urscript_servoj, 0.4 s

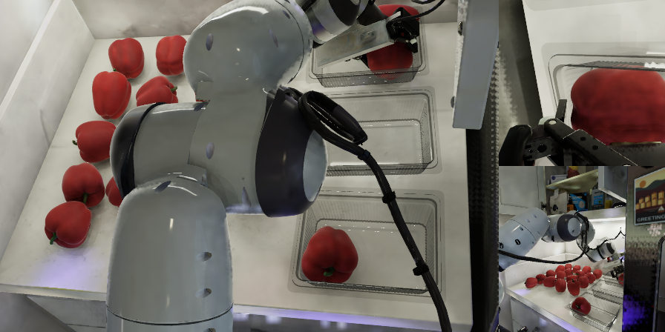R joints -11 51 -7 -71 -28 130 10, 750 -298 45, 7 -46 -89, 17 88 -44, 87. Camera -34 -200 848, 57 18 -80, 1 -98 -21
servoj([-0.1977, 0.8858, -0.1144, -1.2381, -0.4813, 2.2709, 0.1682])
rq_move(0)

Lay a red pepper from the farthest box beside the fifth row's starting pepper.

servoj([-0.1862, 0.8706, -0.1293, -1.2794, -0.5037, 2.3206, 0.1969])
rq_move(128)
